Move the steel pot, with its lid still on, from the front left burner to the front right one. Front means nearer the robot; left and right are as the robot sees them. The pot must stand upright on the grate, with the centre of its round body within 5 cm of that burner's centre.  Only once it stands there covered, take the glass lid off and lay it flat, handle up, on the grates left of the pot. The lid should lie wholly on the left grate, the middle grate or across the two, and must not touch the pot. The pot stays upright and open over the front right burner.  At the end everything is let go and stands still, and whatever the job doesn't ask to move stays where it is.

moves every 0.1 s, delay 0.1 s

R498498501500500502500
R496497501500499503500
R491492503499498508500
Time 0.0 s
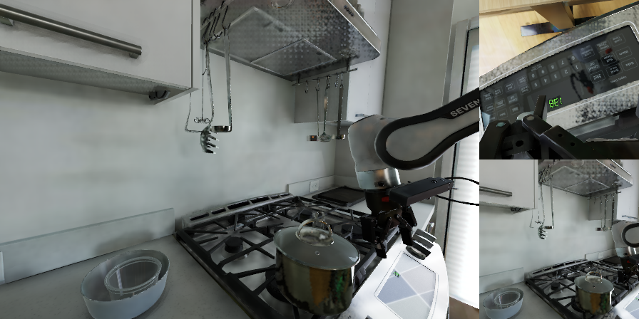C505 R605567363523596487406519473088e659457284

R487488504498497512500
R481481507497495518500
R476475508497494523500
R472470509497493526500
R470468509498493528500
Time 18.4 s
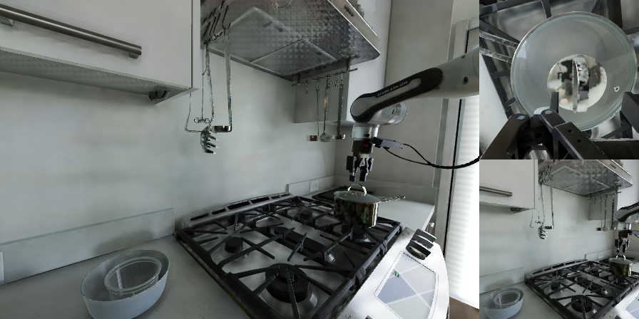C505 R628537445493600499411494455066e653463326

R504488503501500493500
R506487501501501495500
R507487500501502496500
R508487499501502496500
R508487499501502496500
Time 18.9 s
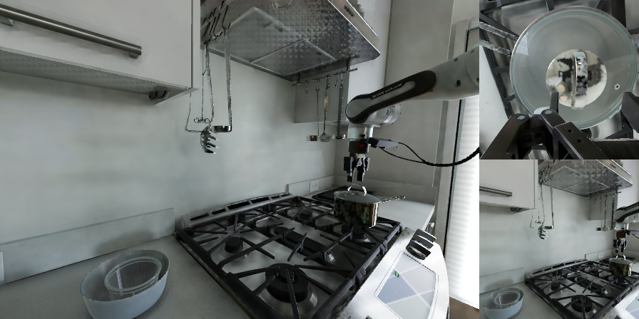C505 R627537446497600499411497454066e652464328

R506488499501502497500
R504492498
R503495498
R502498497
R501499497
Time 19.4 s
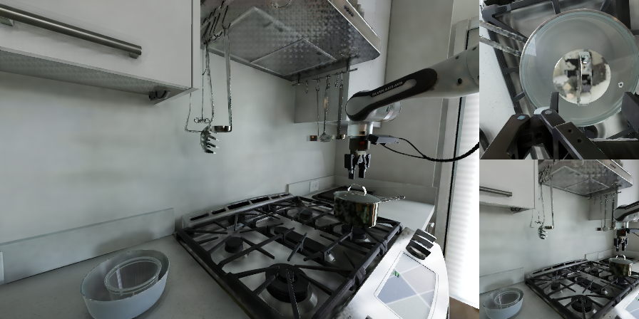C505 R629534446500600499411500455066e652464328

R500500497
R500501498
R500501498
R500502498
R500502498
R500502498
hold
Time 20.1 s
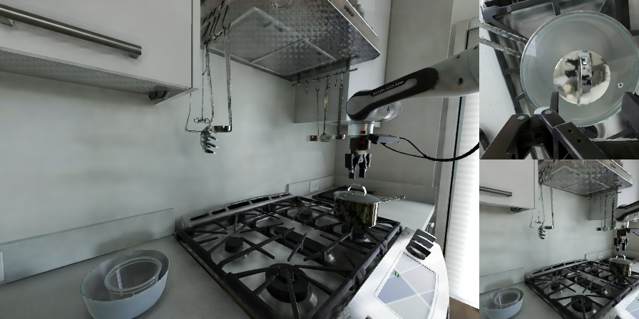C505 R629534446500600499411500455066e652464328

hold
hold
hold
hold
hold
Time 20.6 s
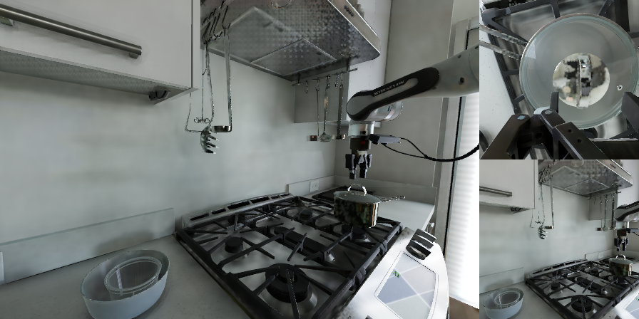C505 R629534445500600499411499455066e652464327

hold
R499504502501500500485
R499508502501500500485
R500516501501500500479
R500522501501499500489
R500525501501499500490
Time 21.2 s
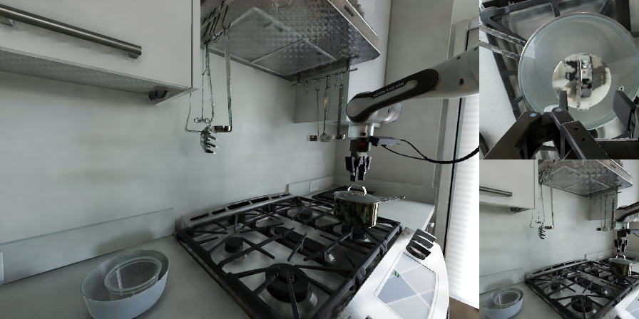C505 R629537445500600499411499455042e652464327

R500525500
R500519501
R501513501
R501507502500499500460
R501503502501499500460
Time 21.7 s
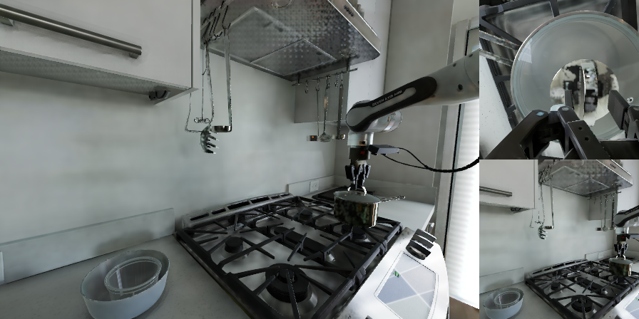C505 R629544445500600499411499455037e652464327

R501501503501499500464
R501500503501499500474
R501500503500499500484
R500500502500499501488
R500500502500499501488
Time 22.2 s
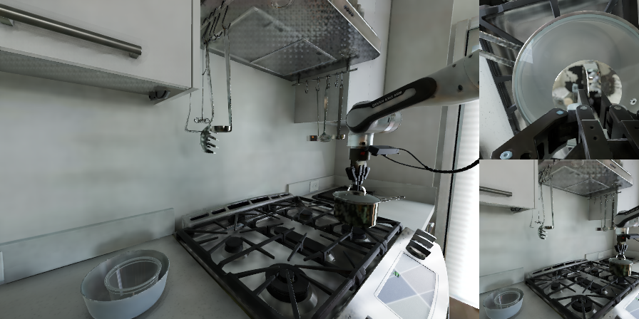C505 R629545445500600500411500455013e652464327

R500500502500499501488
R500500502
R500500502
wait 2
R499498502
R499496502
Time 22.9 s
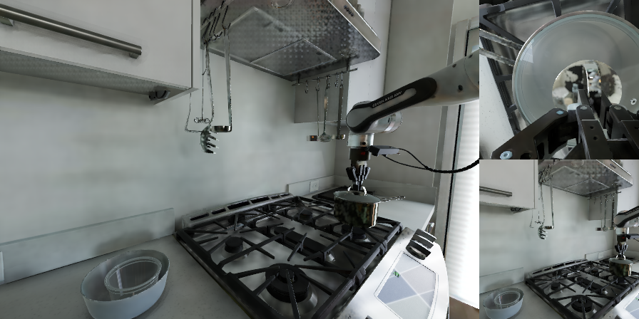C505 R629545445500600500411500454013e653464327

R498490501
R497484501
R497474501
R497466501
R492462497
R486461494
R473467490
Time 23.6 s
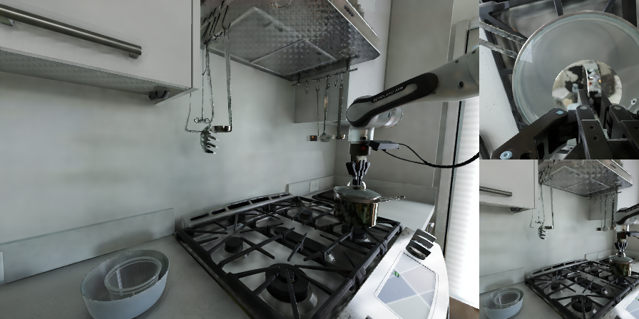C505 R629537446499600501411500454013e652464327

R462474486
R453483483
R449490482499503499490
R451494481499503499490
R453497482499503499490
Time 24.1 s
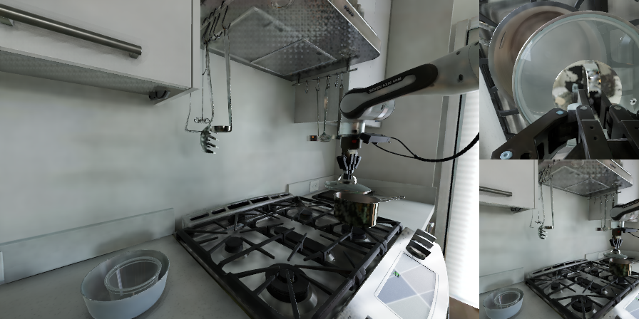C505 R613533442498600501412499452013e650464326

R455499483499503498490
R455501484499503498490
R466501489499504498490
R466504490500504498490
R464506491500504498490
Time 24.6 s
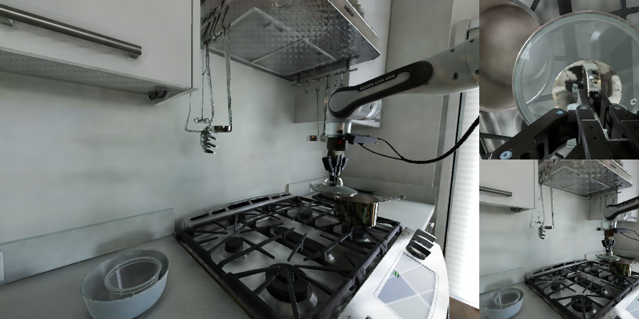C505 R597535435497600499412497452013e647464326

R459508491501503498490
R466505494501503498490
R465509495501503498490
R465512495502503497490
R461515495502503497490
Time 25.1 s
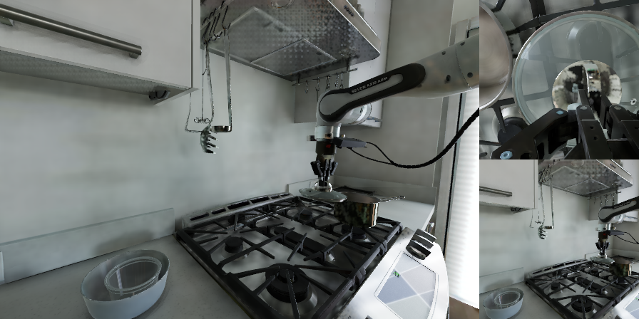C505 R585539431497600498412497452013e644465327

R469512497502503497490
R470517497502503497490
R472521498502503498490
R472525497502503498490
R473533496502503498490
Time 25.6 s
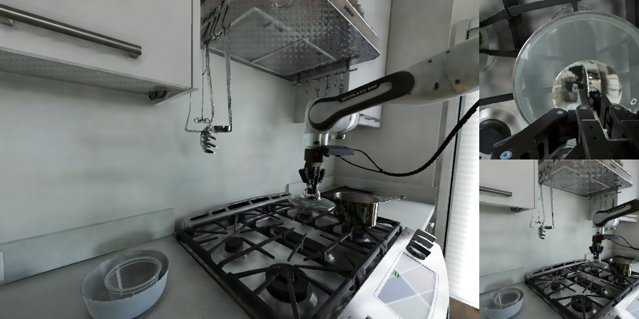C505 R573547429497600498412497452013e640468329

R477536496502503497490
R482534496502503497490
R489530498502503497490
R494525499502503498490
R497519500502503498490
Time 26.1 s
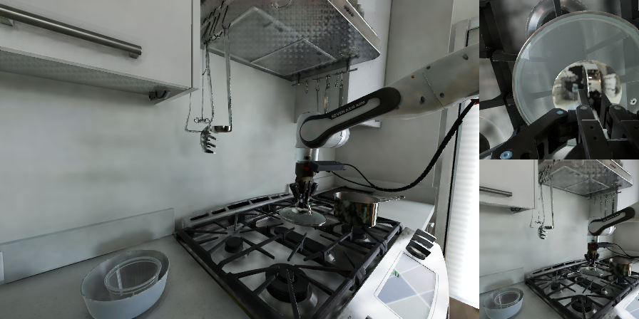C505 R566561427497600498412497452013e636470332

R498515500502502498490
R498509500502502498490
R498507500502502498490
R499506500502502498490
R499507499502502498490
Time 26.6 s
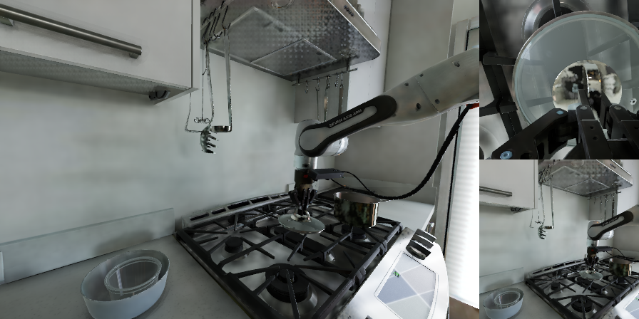C505 R566566427497600499412497453013e635471333

R499508499502502498490
R499506499501502497490
R499504500501502497490
R499504500501502498490
R499504500501502498490
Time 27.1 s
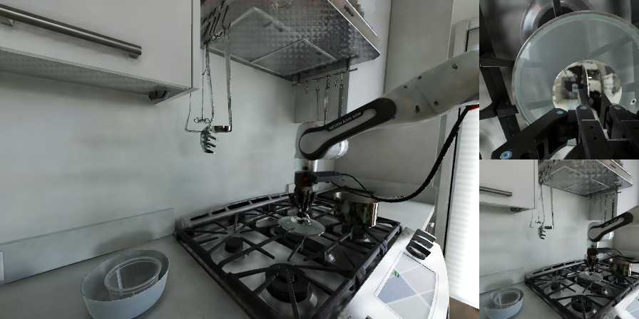C505 R566568427497600499412497453013e635471333

R499504500501502498490
R499504500501502498490
R499504500501502498490
R499503500501502498490
R499503500
R499503500
R500502500
R500502500
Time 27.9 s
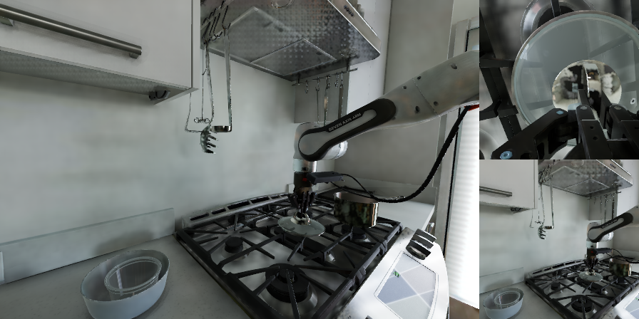C505 R566568427499600500411499454013e635471333

R500502500
R500502500500500499540
R500501500500500499540
R500495500500500499540
R500487500500500500540
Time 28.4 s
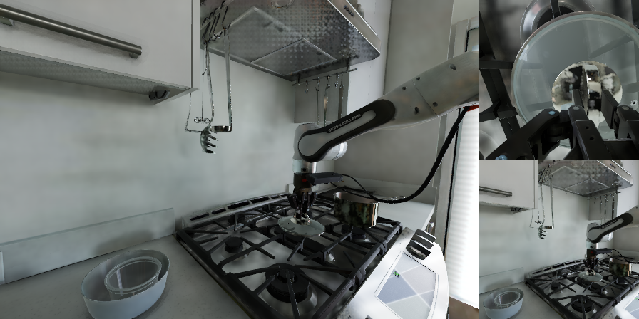C505 R565570427500600500411499454034e635472333

R501469500500500500540
R503455499500500500534
R509438492500500500535
R514427485499500500526
R520424478499500500518
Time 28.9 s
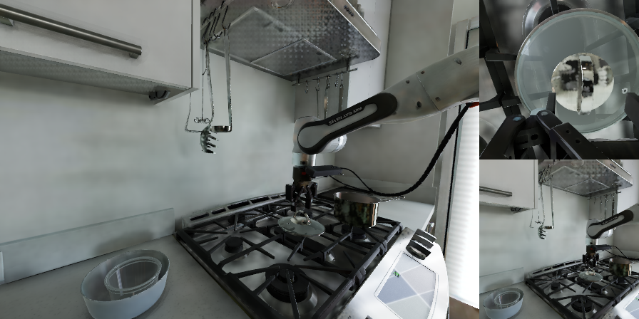C505 R565558427499600501411499454080e636470331

R523425474499500499509
R521440477
R519455481
R514473487
R510486491
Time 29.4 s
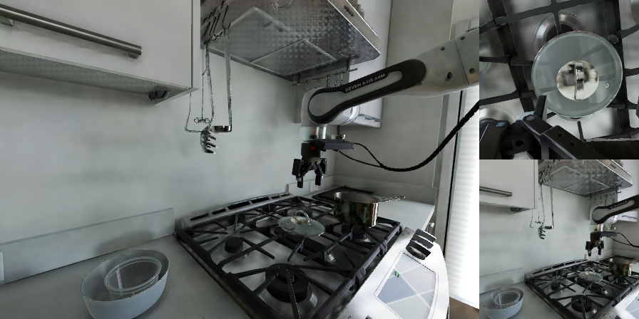C505 R570538421499600501411500455088e641465324

R508493494
R508494495
R507494495
R507494495
R506494496
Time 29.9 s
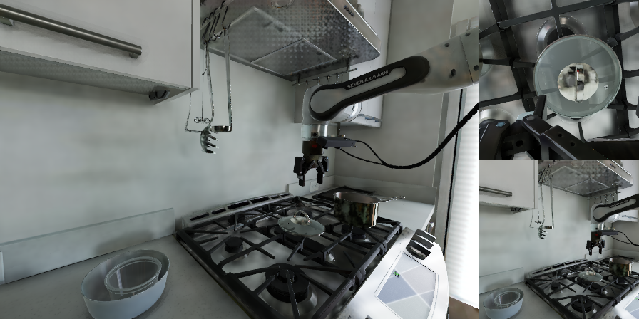C505 R571538420500600500411500455088e642464323

R504494496
R502495497
R500497498
hold
hold
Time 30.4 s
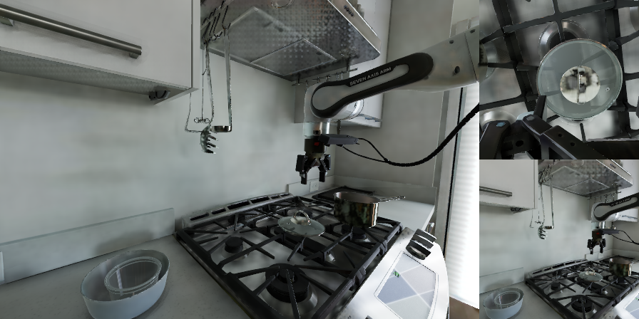C505 R572536419500600500411500455088e642464322

hold
hold
hold
hold
hold
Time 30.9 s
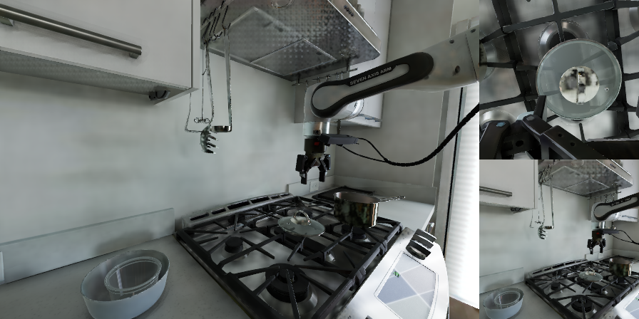C505 R572536419500600500411500455088e643464322

hold
hold
hold
hold
hold
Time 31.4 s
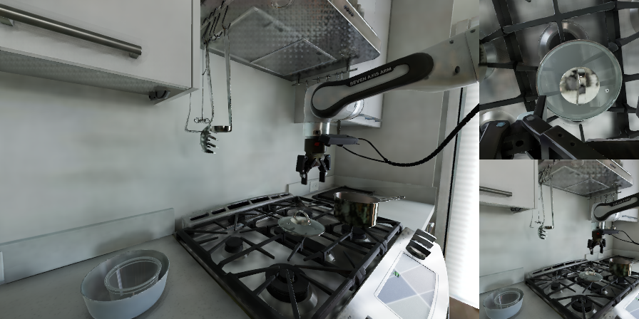C505 R572536419500600500411500454088e643464322

hold
hold
hold
hold
hold
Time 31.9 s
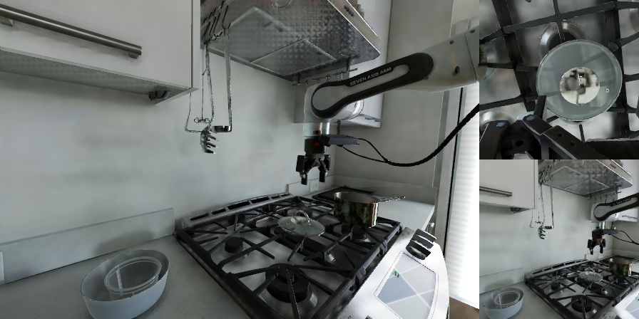C505 R572536419500600500411500454088e643464322

hold
hold
hold
hold
hold
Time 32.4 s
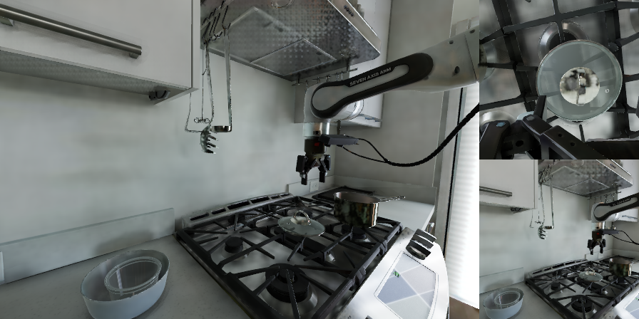C505 R572537419500600500411500454088e642464322

done
